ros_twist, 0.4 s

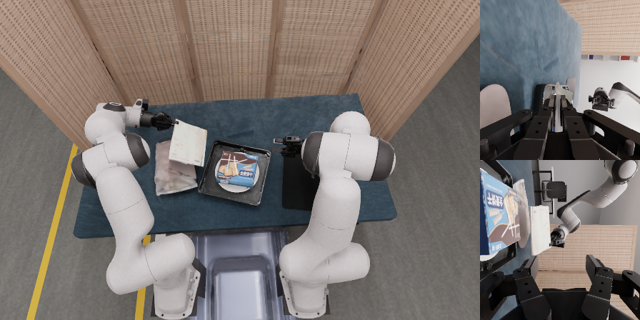R 483 -158 197, 12 99 0, 0 0 100, 59. L 646 296 137, 2 -94 -34, 2 -34 94, 6. Camera -126 -23 1209, 47 1 -88, -1 -100 -2

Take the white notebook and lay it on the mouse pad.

right_twist: {linear: {x: 0.000, y: 0.000, z: 0.000}, angular: {x: 0.00, y: 0.00, z: 0.00}}
right_gripper: {position: 0.059}
left_twist: {linear: {x: -0.028, y: -0.123, z: 0.080}, angular: {x: -0.12, y: -0.01, z: -0.01}}
left_gripper: {position: 0.000}
